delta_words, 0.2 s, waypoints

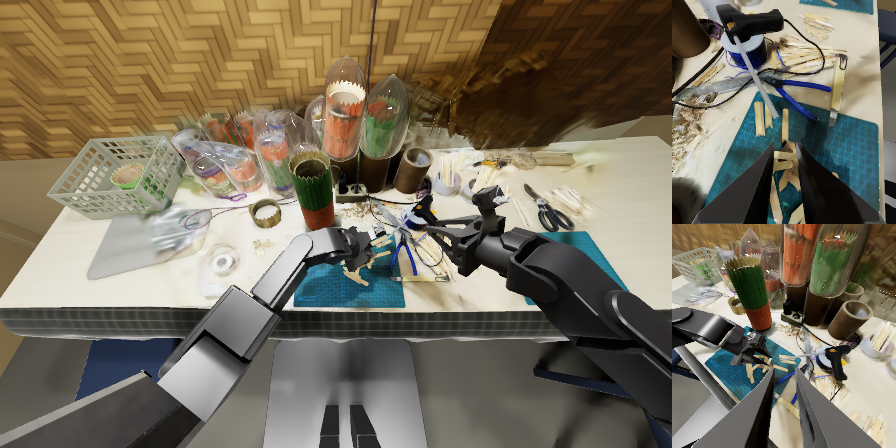R 196 361 206, -49 53 69, 82 2 57, 23. L 96 558 243, 67 71 22, 30 1 -95, 25. Base. Camera 614, 0 86 51, 100 0 0

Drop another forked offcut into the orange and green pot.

R right 4 near 1 tipaway 0 open 1 L right 4 down 9 away 2 tipaway 0 open 2 B500500500
